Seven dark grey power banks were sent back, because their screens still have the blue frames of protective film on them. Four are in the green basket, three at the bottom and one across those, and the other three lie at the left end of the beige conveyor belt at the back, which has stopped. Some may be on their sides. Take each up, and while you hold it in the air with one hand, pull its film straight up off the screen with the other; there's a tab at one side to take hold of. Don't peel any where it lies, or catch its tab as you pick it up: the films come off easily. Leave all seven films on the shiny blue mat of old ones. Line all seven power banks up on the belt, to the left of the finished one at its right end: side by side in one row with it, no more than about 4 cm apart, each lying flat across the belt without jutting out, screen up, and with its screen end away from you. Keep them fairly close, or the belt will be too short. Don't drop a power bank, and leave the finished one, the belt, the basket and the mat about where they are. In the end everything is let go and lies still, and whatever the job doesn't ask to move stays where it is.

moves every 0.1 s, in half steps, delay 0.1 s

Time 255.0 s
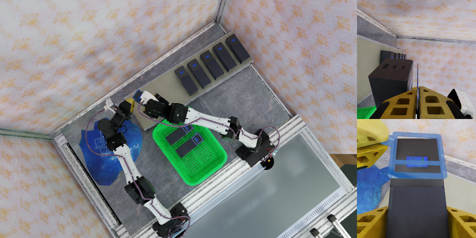C583 R470807305445576535554499584055 L450797310555505583501400506001

R503508498 L504482492
R503508498 L503494493
R503508498
R502508496 L502506499
R502508499 L500508500
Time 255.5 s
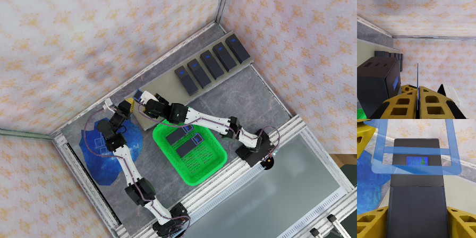C583 R471807305445576535554499584055 L451793309556503583503400502001

R502506499 L500510500
R502506499 L500510500
R501506497 L500510500
R500504500 L498510501
L500510500
